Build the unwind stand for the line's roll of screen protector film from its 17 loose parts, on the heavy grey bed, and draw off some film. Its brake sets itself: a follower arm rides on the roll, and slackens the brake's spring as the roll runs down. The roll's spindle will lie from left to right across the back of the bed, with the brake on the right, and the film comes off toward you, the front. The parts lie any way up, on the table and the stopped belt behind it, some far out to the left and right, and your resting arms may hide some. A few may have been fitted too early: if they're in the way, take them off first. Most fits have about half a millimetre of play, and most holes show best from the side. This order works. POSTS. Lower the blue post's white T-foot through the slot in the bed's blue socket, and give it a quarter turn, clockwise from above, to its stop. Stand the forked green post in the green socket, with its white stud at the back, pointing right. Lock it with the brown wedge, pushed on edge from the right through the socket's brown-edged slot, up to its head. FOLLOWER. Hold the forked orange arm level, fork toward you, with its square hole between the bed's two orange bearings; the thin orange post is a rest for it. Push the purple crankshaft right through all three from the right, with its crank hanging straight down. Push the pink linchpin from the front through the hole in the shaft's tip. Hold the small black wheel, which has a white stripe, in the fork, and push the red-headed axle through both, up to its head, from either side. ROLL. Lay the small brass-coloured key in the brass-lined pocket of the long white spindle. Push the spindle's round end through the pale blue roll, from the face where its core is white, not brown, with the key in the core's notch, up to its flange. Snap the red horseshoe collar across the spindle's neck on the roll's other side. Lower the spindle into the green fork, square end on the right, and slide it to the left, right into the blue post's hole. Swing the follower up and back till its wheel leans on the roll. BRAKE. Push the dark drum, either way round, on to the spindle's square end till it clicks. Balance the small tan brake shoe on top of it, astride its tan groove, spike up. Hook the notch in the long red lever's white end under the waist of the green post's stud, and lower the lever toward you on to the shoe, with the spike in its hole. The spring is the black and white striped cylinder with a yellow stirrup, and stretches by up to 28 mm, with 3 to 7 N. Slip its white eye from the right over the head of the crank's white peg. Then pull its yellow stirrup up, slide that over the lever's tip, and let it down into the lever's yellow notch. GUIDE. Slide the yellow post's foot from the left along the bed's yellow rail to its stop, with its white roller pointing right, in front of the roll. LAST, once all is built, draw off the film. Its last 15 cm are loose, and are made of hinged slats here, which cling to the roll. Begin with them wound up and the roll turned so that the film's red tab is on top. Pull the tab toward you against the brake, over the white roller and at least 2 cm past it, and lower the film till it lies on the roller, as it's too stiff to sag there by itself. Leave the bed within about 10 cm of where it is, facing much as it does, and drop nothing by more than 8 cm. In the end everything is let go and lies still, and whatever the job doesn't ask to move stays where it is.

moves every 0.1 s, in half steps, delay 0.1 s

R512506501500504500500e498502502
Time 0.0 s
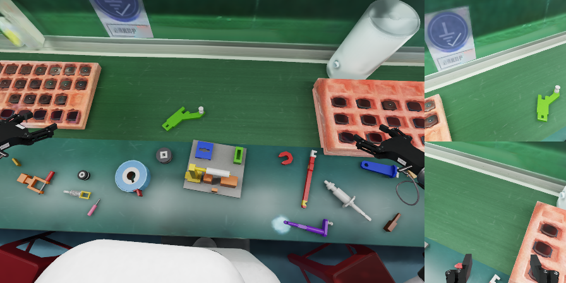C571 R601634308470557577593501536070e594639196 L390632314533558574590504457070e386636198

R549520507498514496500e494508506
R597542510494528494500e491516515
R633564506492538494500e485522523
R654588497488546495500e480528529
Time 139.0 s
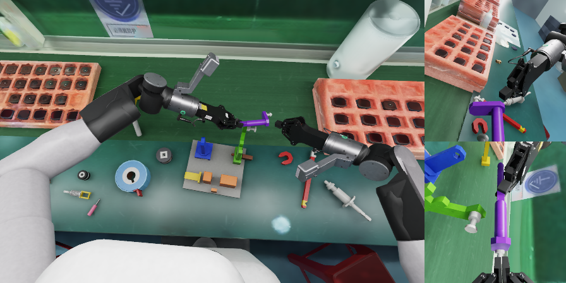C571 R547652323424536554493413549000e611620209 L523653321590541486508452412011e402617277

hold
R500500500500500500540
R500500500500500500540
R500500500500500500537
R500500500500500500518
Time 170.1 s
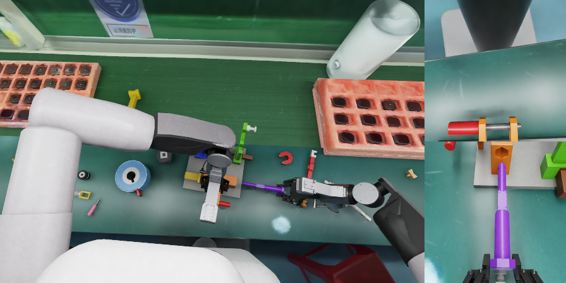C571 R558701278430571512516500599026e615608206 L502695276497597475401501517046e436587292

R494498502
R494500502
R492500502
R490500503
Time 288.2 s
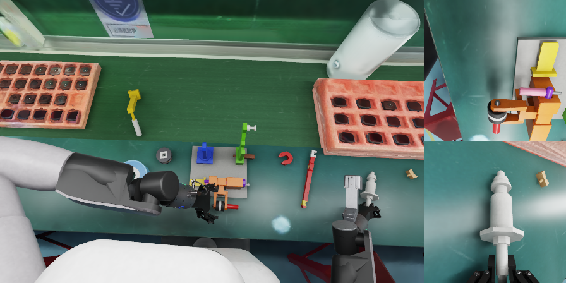C571 R639703267571560535569431479014e568641170 L503675265550587495504503600069e394599278

hold
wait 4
R498502498500500502518
R498502498500500502518
R500500498500500500515
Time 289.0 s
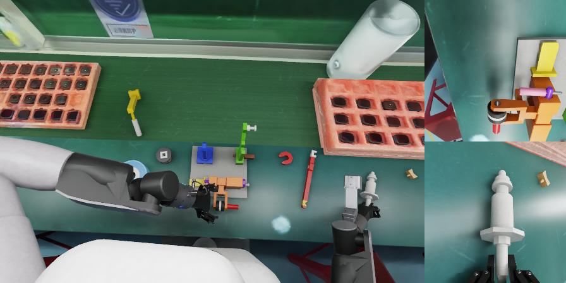C571 R638703267571561535569431479021e568641171 L503675265550587495504503600069e394599278

hold
hold
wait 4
R475468489
R451438479
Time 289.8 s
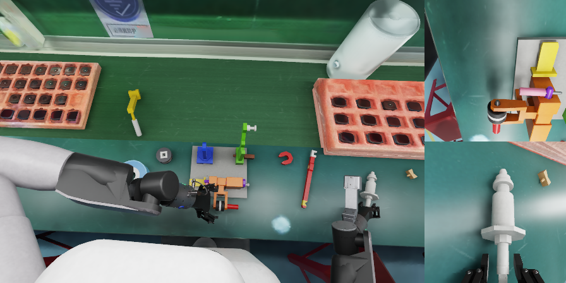C571 R637703267571561535569431479029e568640170 L503675265550587495504503600069e394599278

R455416479500500498540
R471406484500500498540
R488440495500500500528
R496480498500500500509
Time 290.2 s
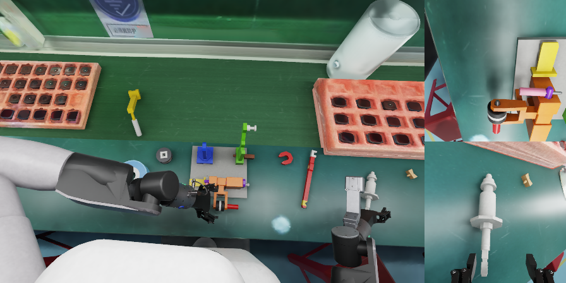C571 R630687263572560535569430479064e565635164 L503675265550587495504503600069e394599278

hold
hold
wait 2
R504502494500500502500e502494496
R509510475497502510500e505484490
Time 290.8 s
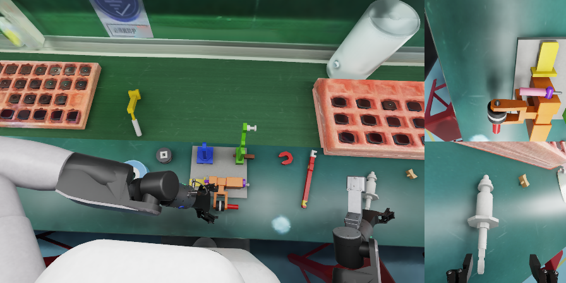C571 R630686263572561535569431479069e565634163 L503675265550587495504503600069e394599278

R517518451493506518500e511470481
R524516432491510525500e514458473
R525508424492510529500e518446469
R521496425494510530500e520436469
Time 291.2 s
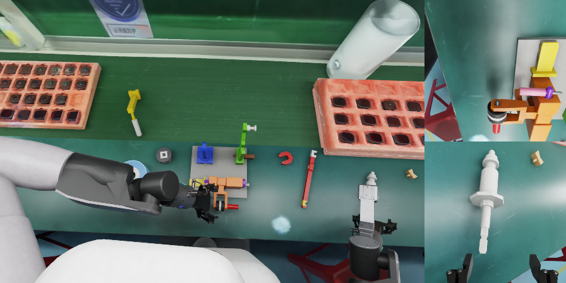C571 R632690253562573529579442478069e567628159 L503675265550587495504503600069e394599278

R516482431496510530500e520430469
R509470445498508528500e520430475
R502462460502504526500e519434479
R496460474501502522500e515442483
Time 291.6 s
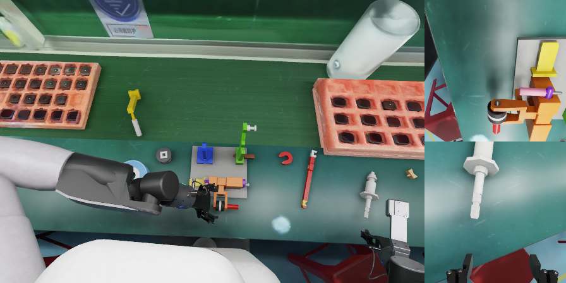C571 R633687242544586526589462473069e571616154 L503675265550587495504503600069e394599278

R497464484501502516500e513456489
R498476494501500510500e510472495
R500490498e504488498
R500496498
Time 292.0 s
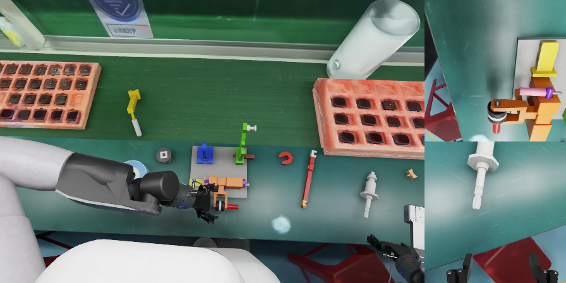C571 R631682239535590526592472472069e573608152 L503675265550587495504503600069e394599278

R500500500
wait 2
R500506500502502504500e500504500
R496524500507506516500e502510504
R492546502512510529500e507522510
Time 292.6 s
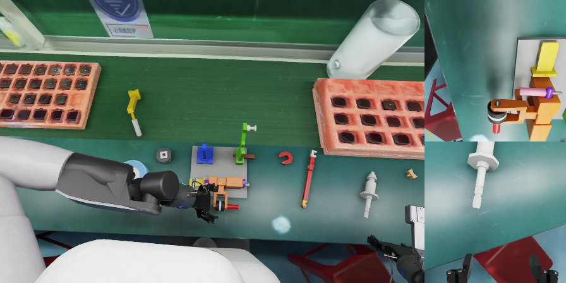C571 R631683239533591527592475471069e573608152 L503675265550587495504503600069e394599278

R490560507519516541500e511532515
R491562517527520550500e513538519
R493554524533522554500e518542525
R500540532537524556500e518544527
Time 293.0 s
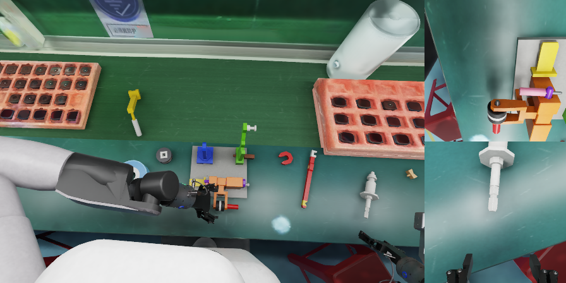C571 R628694241507592539591510460069e575614155 L503675265550587495504503600069e394599278

R506524536541524554500e518542531
R518510537543526545500e518540529
R526500532540524538500e514536529
R528492526536520530500e514530525
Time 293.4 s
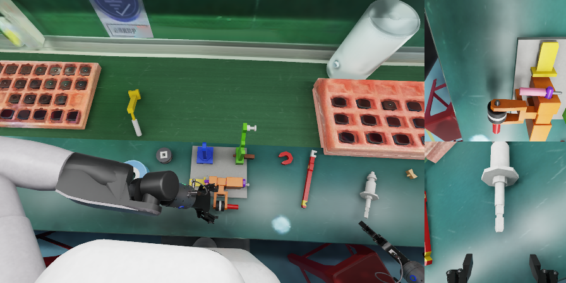C571 R629697249485574565572553456069e578621160 L503675265550587495504503600069e394599278

R527490520529516522500e511522521
R519494511517510513500e507514514
R508498506506504506500e502508506
hold
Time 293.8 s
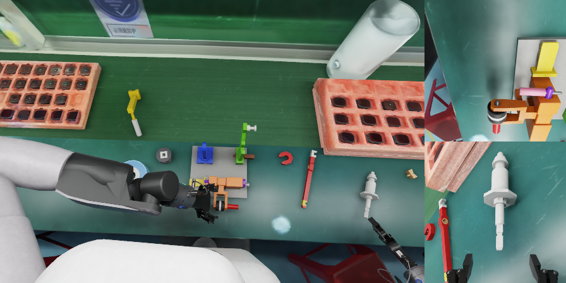C571 R633695252482560578560570460069e580625164 L503675265550587495504503600069e394599278

hold
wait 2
R497510512e502504504
R492528535e511510513
R490532541498502500500e513510517
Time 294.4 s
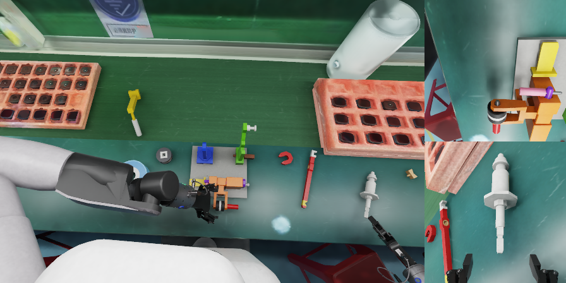C571 R633697254483559578559570460069e581626164 L503675265550587495504503600069e394599278

R491518525e507506510
R496504508
hold
hold
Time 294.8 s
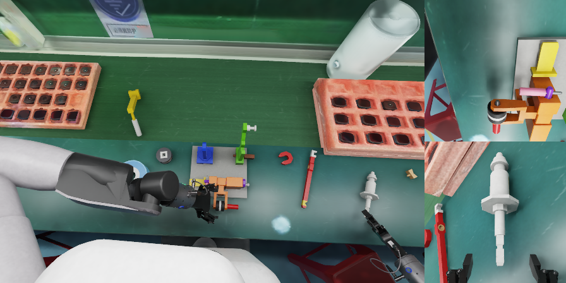C571 R632700258483560578559570459069e582627166 L503675265550587495504503600069e394599278

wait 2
R498502504500500500460
R498504506500500500460
R498504508500500500472
R498504508500500500491
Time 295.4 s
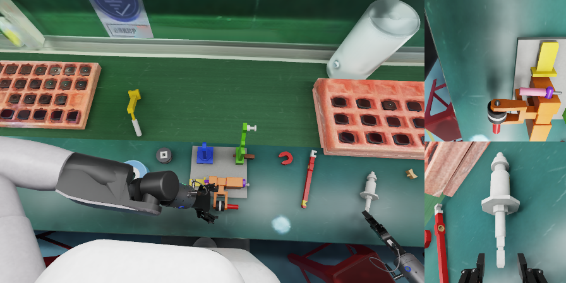C571 R631700258483560578559570459035e582627167 L503675265550587495504503600069e394599278

R498504506
R498506506
R498506506500500500488
R498506508500500500488
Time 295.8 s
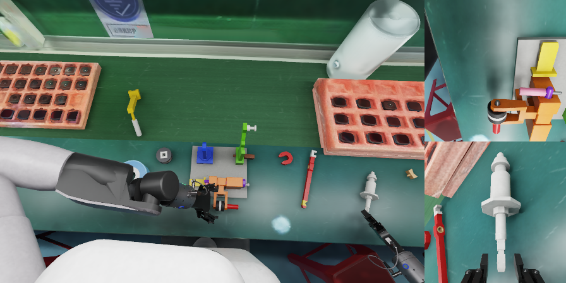C571 R631701260483560578559570459028e582628167 L503675265550587495504503600069e394599278

R498506506500500500492
R500502504
hold
hold
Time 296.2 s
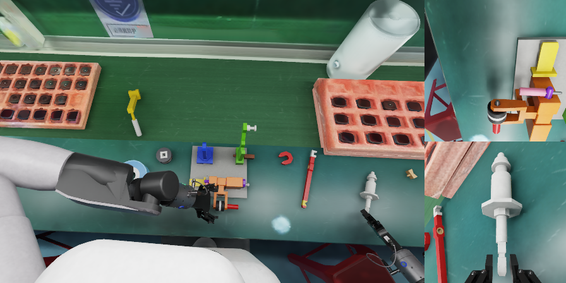C571 R631702261483560578559570459019e582629168 L503675265550587495504503600069e394599278

hold
R500502500500500500480
R500502500500500500480
R500502500500500500490
R500502498500500500491
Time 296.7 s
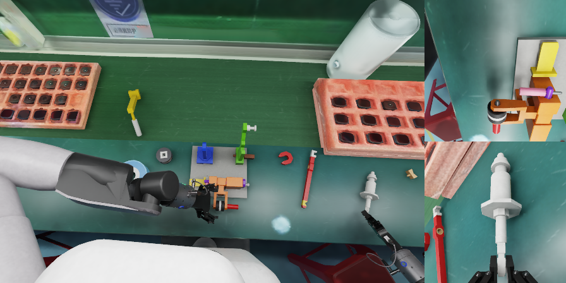C571 R631702261483560578559570459009e582628168 L503675265550587495504503600069e394599278

R500500498500500500491
R500500498
R500500500
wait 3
R500460500
R500420500
R502436500
R502478498
hold
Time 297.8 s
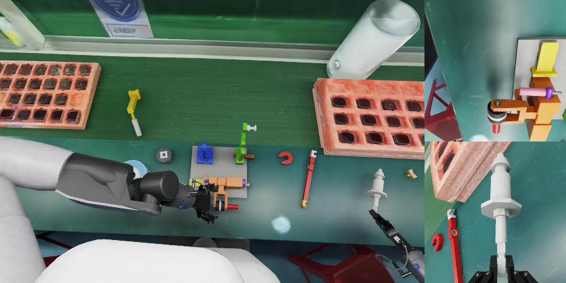C571 R631692261483560578559570459009e581626165 L503675265550587495504503600069e394599278

hold
hold
R502502500500500496491e500500498
R510510499495500486491e496498496
R520520501492498472491e492498494
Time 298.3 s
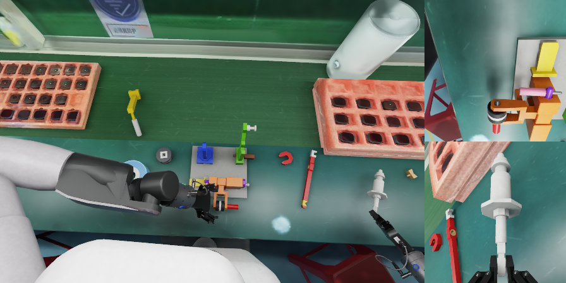C571 R632693261485561578561568458009e581626165 L503675265550587495504503600069e394599278

R528524502489498459491e487498491
R538516506491500448491e483496487
R547498513492502440491e481496485
R553474523498504434491e479494483
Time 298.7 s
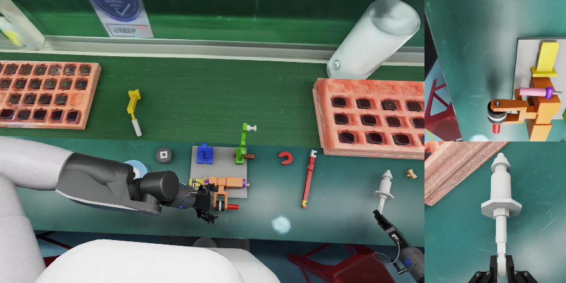C571 R640697261507568573579541454009e578625163 L503675265550587495504503600069e394599278

R552442535504506430491e477494483
R542412539512508429491e475494483
R529378546520508431491e473492482
R511356543528508434491e475492483
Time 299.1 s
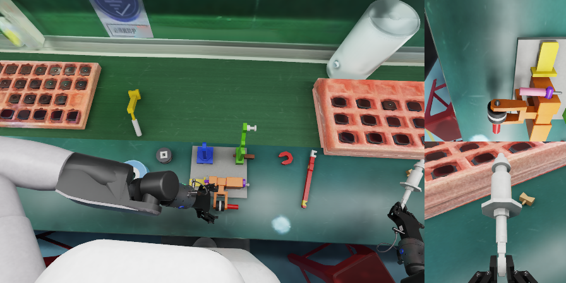C571 R652683268544552574586499449009e574624160 L503675265550587495504503600069e394599278

R492338539534510440491e475492483
R476336528539510450491e475492485
R463340518539508458491e477492487
R458356505538506466491e481492489
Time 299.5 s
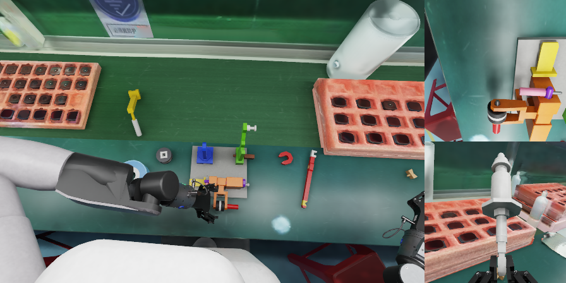C571 R652649274563509577576478439009e569623157 L503675265550587495504503600069e394599278

R460380496535504476491e483492491
R468414494527504484491e488496493
R478450495515502491491e494498496
R490482499506500496491e496498498
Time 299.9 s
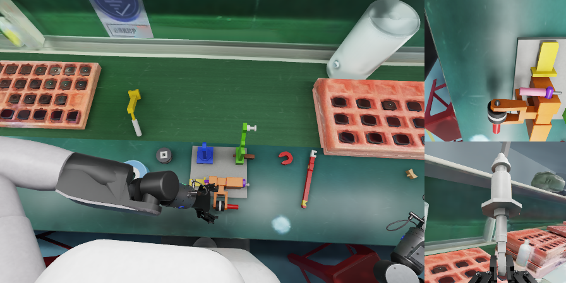C571 R645627274565482573571480432009e566622155 L503675265550587495504503600069e394599278

R498496498
hold
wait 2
R498500504e502502502
R493502514498498496491e508504506
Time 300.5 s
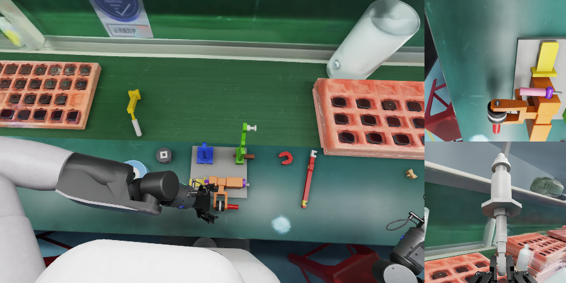C571 R644626274565480573570480432009e567622155 L503675265550587495504503600069e394599278

R484506529495494490491e519508511
R475508544495490484491e529512518
R465512558495486480491e538516524
R454514571495482476491e544518531
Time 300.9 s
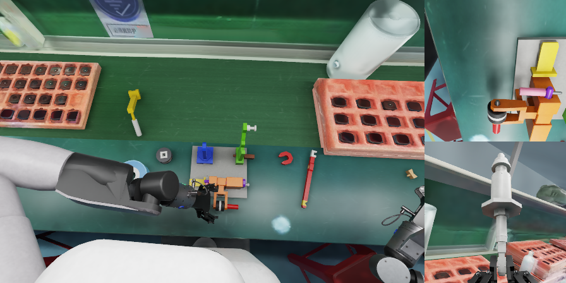C571 R641627280560477577571471436009e570623157 L503675265550587495504503600069e394599278

R441514580494478472491e550518537
R427514587494474466491e553518541
R413516589494470462491e557516547
R401518588494468460491e559512552
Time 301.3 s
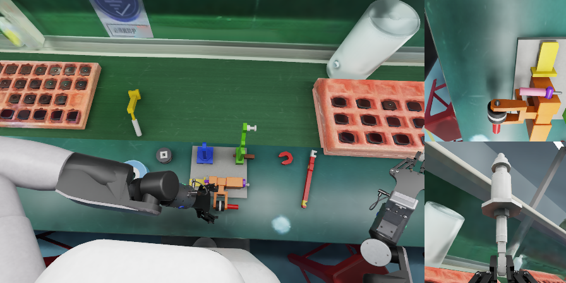C571 R627630296540470586572451450009e580626165 L503675265550587495504503600069e394599278

R391522583495466456491e560508556
R382526575495462452491e560504560
R378534566495460450491e558498561
R379540551497458450491e556494563
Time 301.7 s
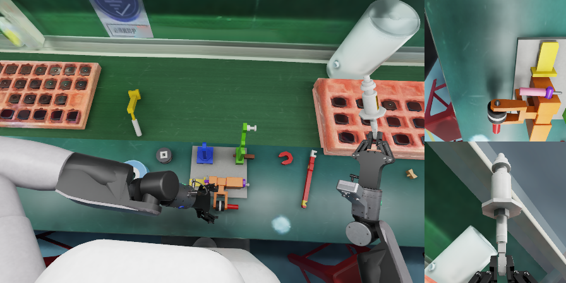C571 R604636311506466594561427470009e591627175 L503675265550587495504503600069e394599278

R382548537497456452491e552490563
R391556523495458452491e548484559
R404560510495460452491e543480555
R420564499495460454491e539478554
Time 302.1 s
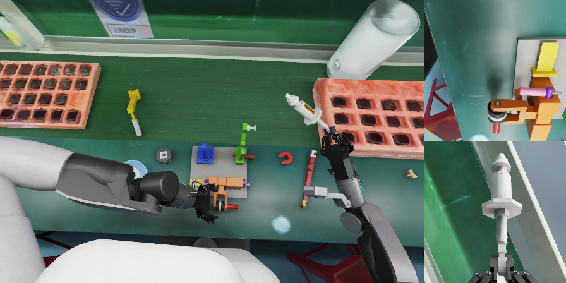C571 R580647317467474591538408488009e601625187 L503675265550587495504503600069e394599278

R437564490495464458491e535478548
R453560485496468464491e529478542
R467554482496472468491e524480537
R481544485496478474491e518482529
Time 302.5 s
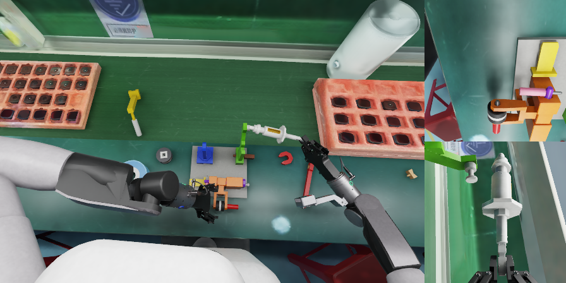C571 R567660314440491579512401498009e607621195 L503675265550587495504503600069e394599278

R489532489497484482491e513486521
R496518494497490488491e509492513
R500504500500496496491e504496506
hold
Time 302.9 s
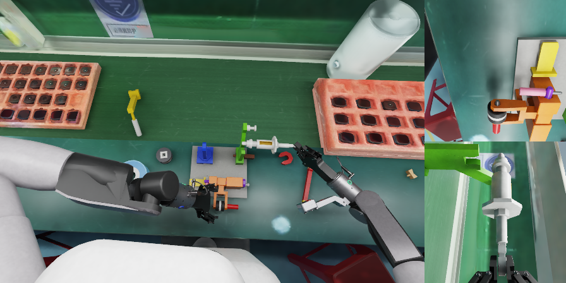C571 R565666311431500573501400501009e610619199 L503675265550587495504503600069e394599278

hold
hold
hold
L506496504500498498500e500502500
L523486517500492492500e500510498
